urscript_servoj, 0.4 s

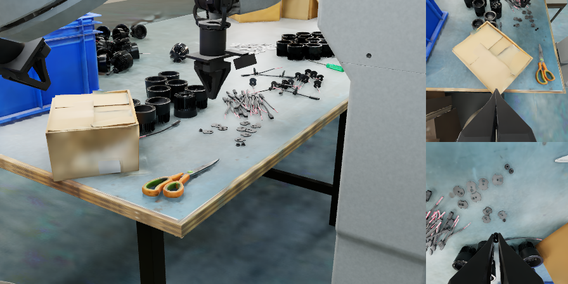R joints -51 -42 83 108 37 14 79, 438 -74 88, 1 0 -100, 14 99 1, 8. L joints 31 63 -45 -93 20 12 67, 542 285 182, 2 -64 -77, -100 -4 0, 0. Camera -167 820 426, 52 -76 -39, -83 -56 0
servoj([-0.8912, -0.7384, 1.4559, 1.8839, 0.6509, 0.2507, 1.3825]) # right
rq_move(232) # right
servoj([0.5436, 1.0925, -0.7851, -1.6253, 0.3419, 0.2122, 1.1730]) # left
rq_move(255) # left

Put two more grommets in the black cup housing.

servoj([-0.9159, -0.7853, 1.4349, 1.8036, 0.6191, 0.3479, 1.3418]) # right
rq_move(255) # right
